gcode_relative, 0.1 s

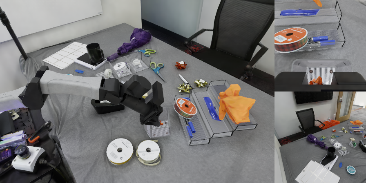R 563 -397 43, 61 -46 -64, -60 -80 0, 10. Camera 265 -733 624, 40 63 -67, 81 -58 -6

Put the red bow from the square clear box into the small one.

G91 G1 X1.8 Y-1.1 Z1.4 A-0.3 B-0.4 C0.0 S6.8
